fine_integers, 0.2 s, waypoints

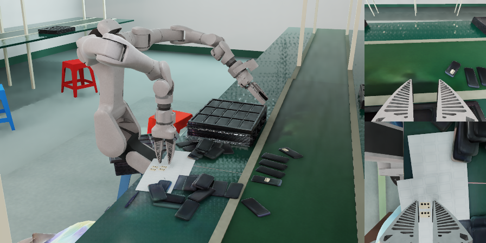R 339 -185 32, 0 0 -100, 100 3 0, 34. L 675 336 194, 71 -4 -70, -6 -100 0, 60. Camera 953 -1671 799, -32 88 -34, 94 34 0
33908,-18541,3209,21873,22528,-73,3437,67457,33632,19355,28799,-881,12011,6007

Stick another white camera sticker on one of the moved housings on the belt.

33935,-18610,3018,21850,22517,-27,3424,67465,33638,19362,28801,-878,12020,6025
